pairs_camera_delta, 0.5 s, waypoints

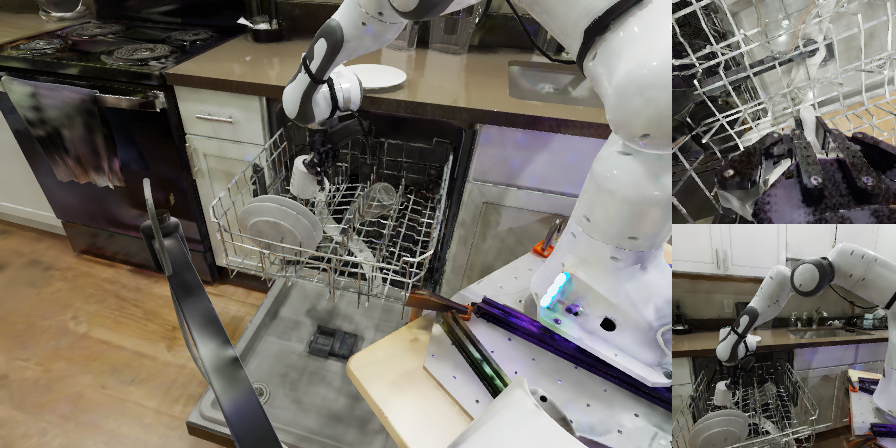R -35 -123 1147, 2 80 59, -62 47 -62, 16. Camera 387, 0 -80 -61

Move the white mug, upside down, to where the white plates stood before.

position x=+8 y=-75 z=-80 rotation rx=-0.1 ry=-0.3 rz=+0.4 grip=-16
